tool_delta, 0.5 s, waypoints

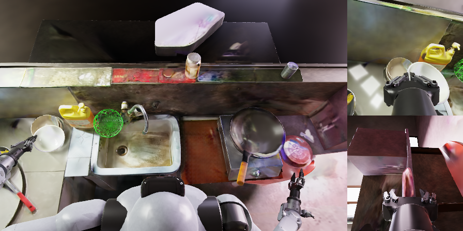R 794 1257 268, 43 13 89, -6 99 -12, 73. L -637 1047 385, 9 59 80, 98 -20 3, 6. Camera 1240, 4 90 44, 100 -5 0

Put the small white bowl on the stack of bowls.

R501501499500500500501 L515461500507503495494
